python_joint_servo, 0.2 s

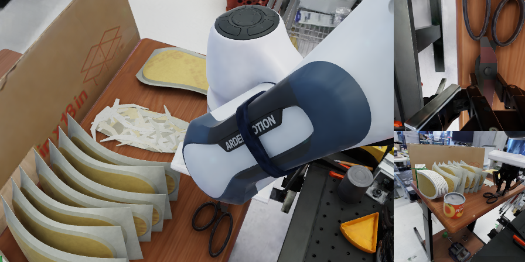R joints 54 28 -48 -142 44 151 56, 453 -9 14, -3 -1 -100, 100 1 -3, 28. Camera 363 353 670, 23 -54 -81, -92 -40 0
arm.servo_j([0.934, 0.482, -0.842, -2.470, 0.761, 2.642, 0.985])
arm.gripper.move(0.028)

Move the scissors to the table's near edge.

arm.servo_j([0.901, 0.487, -0.819, -2.456, 0.801, 2.663, 0.935])
arm.gripper.move(0.000)
